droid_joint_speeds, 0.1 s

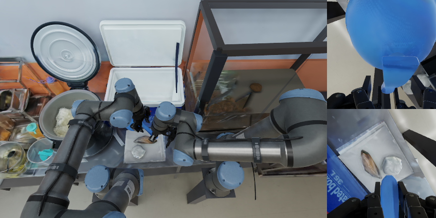R joints -12 -75 -130 -55 87 197, 222 45 359, 9 16 -98, -87 50 0, 26. L joints -95 -63 -126 -86 79 -65, 255 100 405, -10 -19 -98, 87 -50 1, 57. Camera -164 24 1234, 54 -3 -84, -3 -100 2

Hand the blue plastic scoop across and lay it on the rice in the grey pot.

[0.00, 0.00, 0.00, 0.00, 0.00, 0.00, 1.00, 0.00, 0.00, 0.00, 0.00, 0.00, 0.00, 0.40]
